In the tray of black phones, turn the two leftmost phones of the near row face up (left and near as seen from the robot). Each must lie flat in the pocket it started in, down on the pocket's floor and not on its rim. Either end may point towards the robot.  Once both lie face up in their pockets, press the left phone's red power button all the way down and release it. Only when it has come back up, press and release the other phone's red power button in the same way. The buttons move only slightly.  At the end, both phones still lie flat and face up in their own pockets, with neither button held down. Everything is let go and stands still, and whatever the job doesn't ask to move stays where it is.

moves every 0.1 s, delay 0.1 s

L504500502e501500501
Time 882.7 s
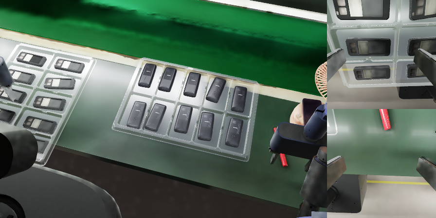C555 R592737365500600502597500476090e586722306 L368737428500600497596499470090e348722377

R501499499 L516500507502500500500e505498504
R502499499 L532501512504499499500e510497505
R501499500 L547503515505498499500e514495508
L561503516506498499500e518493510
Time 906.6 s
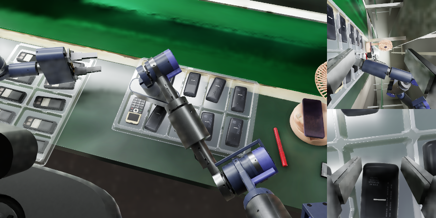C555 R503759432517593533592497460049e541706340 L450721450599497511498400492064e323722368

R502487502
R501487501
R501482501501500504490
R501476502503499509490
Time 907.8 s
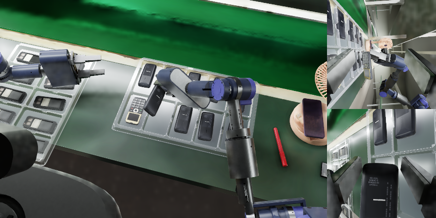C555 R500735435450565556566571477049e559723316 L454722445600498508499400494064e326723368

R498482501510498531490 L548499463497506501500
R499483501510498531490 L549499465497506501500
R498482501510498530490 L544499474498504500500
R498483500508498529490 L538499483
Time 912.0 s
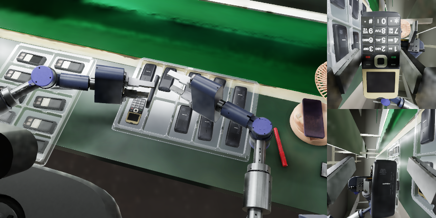C555 R511722429423519561522598497065e564729298 L494727424597526499526404494048e345719381

R536506473493500469500 L504517502510500531490
R536504473494500469500e540491508 L505517501511500531490
R536505473493500469500e533488515 L506514500510500530490
R534504474493500470500 L506514499509500530490
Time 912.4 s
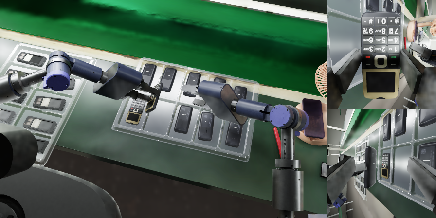C555 R525725416440558555562577486065e582725300 L496735423575566506566427482048e358708394

R533502475493500471500 L507514499509501531490
R524502483495500480500 L505515500509501531490
R516501490497500487500 L506513500509500530490
R507500495499500494500 L505514500508500528490
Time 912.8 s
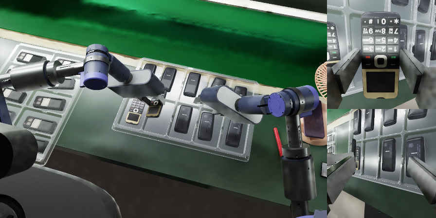C555 R535726408462578549583552481065e590721307 L497743423537592516591468475048e384694400

R502500499 L506513499508500526490
L505513499506500519490
L504513498503501511490
L502511499501500505490
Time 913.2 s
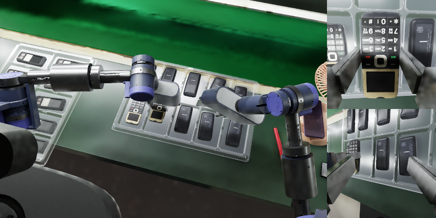C555 R536726407464579549584551481065e591720308 L499749423509597524596498473048e404683396

L501507500
L500504500e500495503
Le500494504
hold
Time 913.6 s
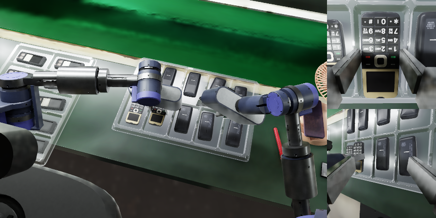C555 R536726407464579549584551481065e591720308 L499752423507597524596500473048e407681395

hold
hold
L500503499
L501506498
L500510498
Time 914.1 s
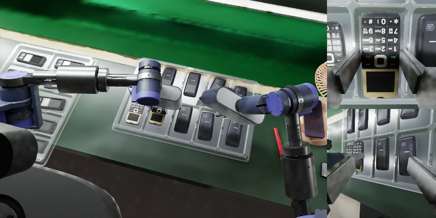C555 R536726407464579549584551481065e591720308 L499752423508597525596499473048e407681395

L499513499499500499490
L499513499e496500503
L500510500e499497503
L500506502
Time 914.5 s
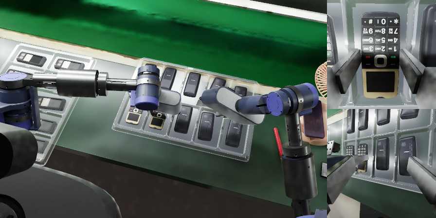C555 R536726407464579549584551481065e591720308 L499758422508597523596498473048e406682395

L500503501
L499502500500500500514
L500501500500500500509
hold
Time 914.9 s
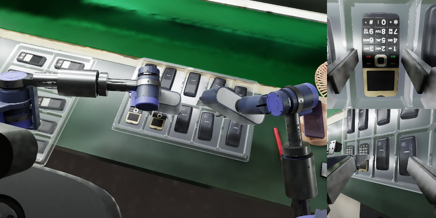C555 R536726407464579549584551481065e591720308 L499758422509597524596498473059e406682395

hold
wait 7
L499495500
L499491500
L494485502500500499500
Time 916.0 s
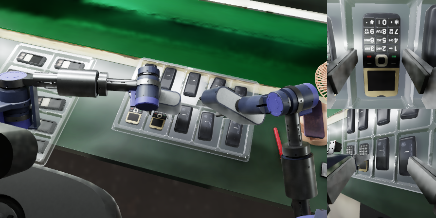C555 R536726407464579549584551481065e591720308 L499757423508597524596498473058e403682397

L488479504501501497500
L475485509501502493460
L464492513501503489460
L459500515501503488460
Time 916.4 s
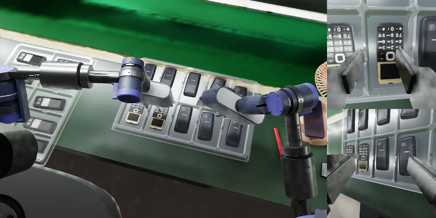C555 R536726407464579549584551481065e591720308 L490749426519595525595489470022e389686403

L460503514501504487478
L470507510501503491495
L481510506501501495500
L492508503
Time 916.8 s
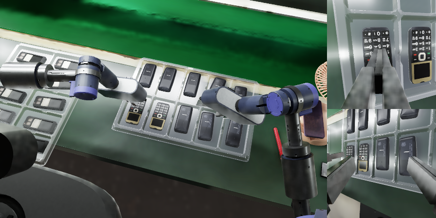C555 R536726407464579549584551481065e591720308 L478751430532591525591477466000e368693408

L498506501
L499503500
hold
hold
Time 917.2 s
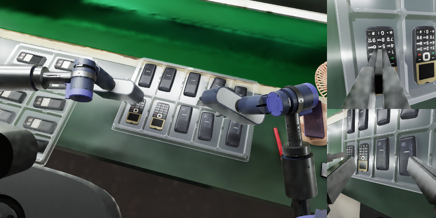C555 R536726407464579549584551481065e591720308 L477753430534591525591476466000e364694407

hold
L501503501
L502505502
L501507502
L501508501500500499500
L501506501
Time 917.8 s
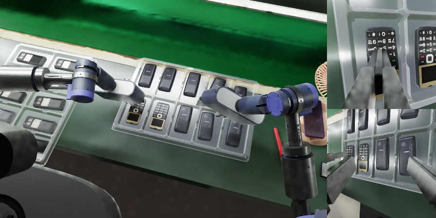C555 R536726407464579549584551481065e591720308 L478755431534591525591475466000e364695407

L500505500
L499502500
hold
hold
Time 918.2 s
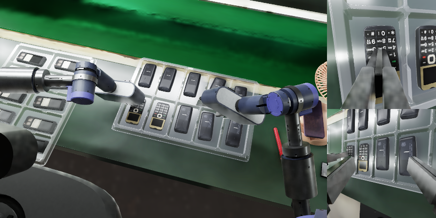C555 R536726407464579549584551481065e591720308 L478756431535590525590475466000e365695406

hold
L501497500
L502493500
L509488498
L517485495
L529488491
L538491489
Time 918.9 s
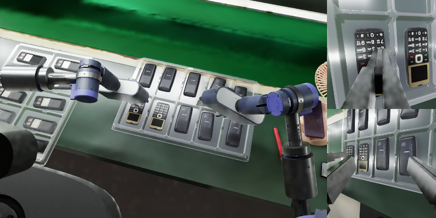C555 R536726407464579549584551481065e591720308 L484752429534590525591475466000e371693406

L538495488
L534498489
L521503493
L511506496
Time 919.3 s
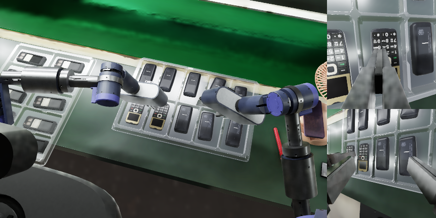C555 R536726407464579549584551481065e591720308 L497751425535590525590475465000e383691404

L504507499
L501505499
L500502500
hold
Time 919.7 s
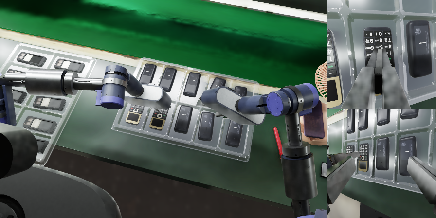C555 R536726407464579549584551481065e591720308 L499753425535590525590475465000e385691403

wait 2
L500503501
L499505503
L499507503
L499508502
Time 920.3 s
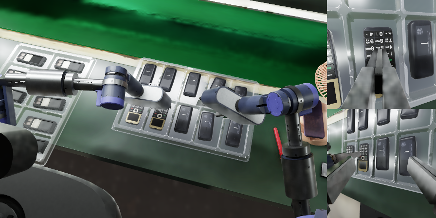C555 R536726407464579549584551481065e591720308 L499754425535590525590475466000e385692402

L499506501
L500504500
L500502500
hold
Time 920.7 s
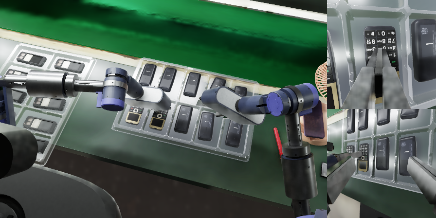C555 R536726407464579549584551481065e591720308 L499756425535590525590475466000e384692402

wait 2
L500496500
L500491500
L496482500
L492474500
L485469499500500501540
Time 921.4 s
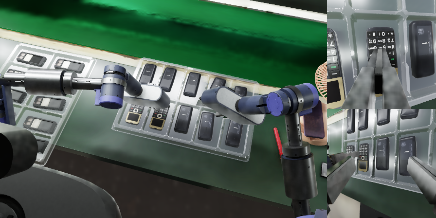C555 R536726407464579549584551481065e591720308 L497750425534591525590475465000e383691404

L478466498500500501540
L482475498500500500540
L486483499500500500540
L493493500500500500539
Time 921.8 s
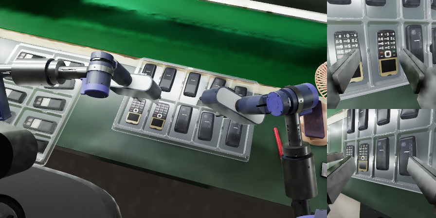C555 R536726407464579549584551481065e591720308 L489739424534591525591476465071e379688407

L498499501500500500519
hold
hold
hold
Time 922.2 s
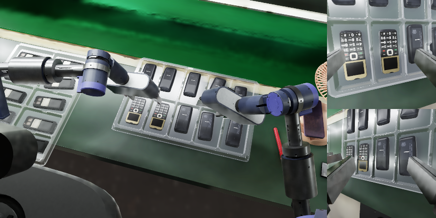C555 R536726407464579549584551481065e591720308 L489738424534591525591476465090e378688408

hold
hold
hold
hold
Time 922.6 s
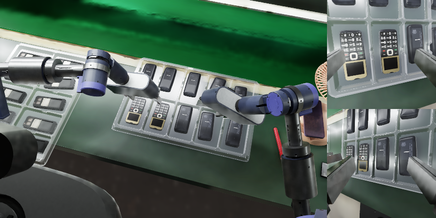C555 R536726407464579549584551481065e591720308 L489738424534591525591476465090e378688408

hold
hold
hold
hold
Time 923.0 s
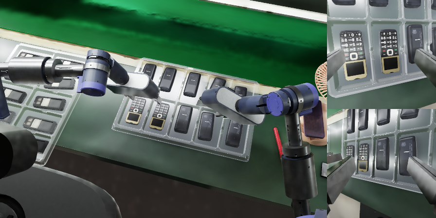C555 R536726407464579549584551481065e591720308 L489739424534591525591476465090e378688408

hold
hold
hold
hold
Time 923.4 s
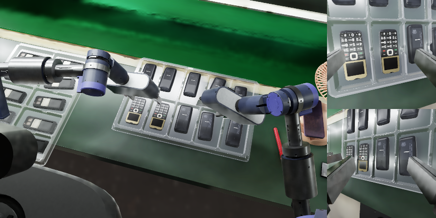C555 R536726407464579549584551481065e591720308 L489739424534591525591476465090e378688408

done
